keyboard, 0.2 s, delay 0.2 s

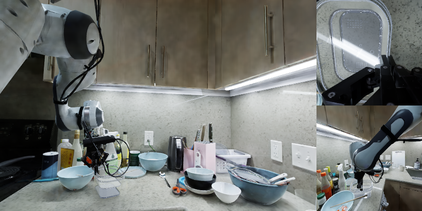R -296 280 771, 11 99 4, -83 11 -55, 4. Camera 388, 0 -7 100, 100 -3 0

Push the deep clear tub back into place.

> x4
